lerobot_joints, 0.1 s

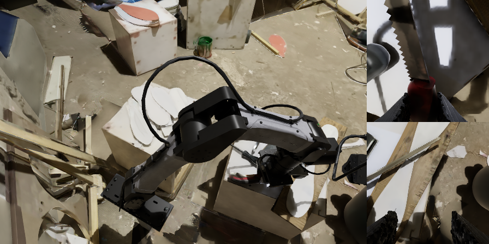R joints -14 76 62 -53 -15 -29, 304 -260 151, 43 15 -89, 31 -95 -1, 50. L joints -55 124 97 -70 -5 -3, 233 -70 35, -1 15 -99, -79 -60 -9, 25. Camera -124 4 704, 51 28 -81, 48 -87 0
{"right_j1.pos": -13.7, "right_j2.pos": 75.8, "right_j3.pos": 62.2, "right_j4.pos": -53.1, "right_j5.pos": -14.5, "right_j6.pos": -29.3, "right_grip.pos": 53, "left_j1.pos": -54.6, "left_j2.pos": 123.7, "left_j3.pos": 96.6, "left_j4.pos": -70.3, "left_j5.pos": -4.5, "left_j6.pos": -2.8, "left_grip.pos": 27}

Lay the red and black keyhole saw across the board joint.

{"right_j1.pos": -13.7, "right_j2.pos": 75.8, "right_j3.pos": 62.2, "right_j4.pos": -53.1, "right_j5.pos": -14.5, "right_j6.pos": -29.3, "right_grip.pos": 54, "left_j1.pos": -54.1, "left_j2.pos": 124.2, "left_j3.pos": 95.9, "left_j4.pos": -69.1, "left_j5.pos": -5.0, "left_j6.pos": 0.1, "left_grip.pos": 0}
